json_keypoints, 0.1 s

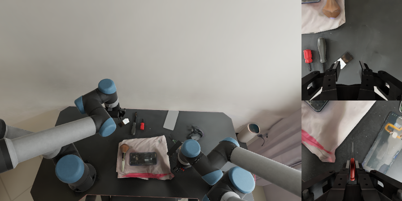R 80 -142 67, -1 0 -100, 75 -66 -1, 8. L 312 245 161, -1 0 -100, 0 100 0, 36. Camera -177 32 1065, 57 1 -82, 5 -100 2
{"right": {"points": [81.3, -142.2, 186.7, 69.9, -133.0, 66.7, 90.6, -151.3, 66.6]}, "left": {"points": [312.7, 244.0, 281.2, 311.8, 272.4, 161.3, 311.9, 216.8, 161.1]}}

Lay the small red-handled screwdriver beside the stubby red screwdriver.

{"right": {"points": [101.4, -128.3, 187.1, 93.1, -121.3, 67.1, 107.6, -135.1, 67.0]}, "left": {"points": [312.8, 243.7, 281.0, 311.9, 272.4, 161.2, 312.0, 216.5, 160.8]}}
